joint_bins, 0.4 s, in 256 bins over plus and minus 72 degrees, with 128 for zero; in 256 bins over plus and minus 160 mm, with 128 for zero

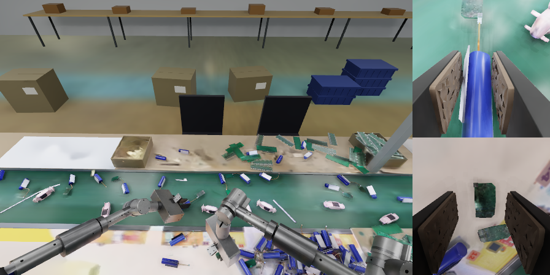R joints 128 -109 -123 -63 22 85 -68, 368 -57 48, 1 0 -100, 86 50 1, 37. L joints 63 109 -65 -48 -56 20 50, 591 94 26, 44 -62 -64, -82 -58 -1, 22. Torso joints 397. Base. Camera 83 0 890, 75 -1 -66, -1 -100 0

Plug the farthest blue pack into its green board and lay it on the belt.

128 129 128 129 129 127 126 122 127 128 128 130 126 127 130 0 128 128 128 128
